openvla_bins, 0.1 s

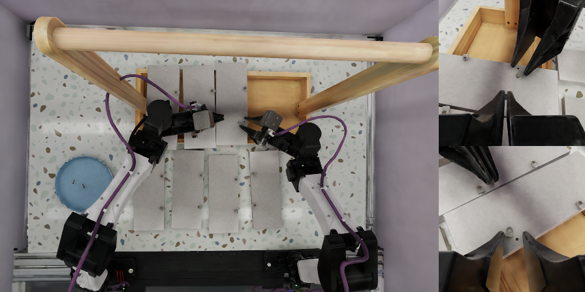R 78 -69 819, -85 -47 22, 50 -87 6, 22. L 2 -80 782, 95 -19 25, 20 98 -2, 5. Camera 900, 5 -1 -100

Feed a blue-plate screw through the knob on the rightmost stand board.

128 128 128 128 127 127 66 128 128 128 128 128 128 0
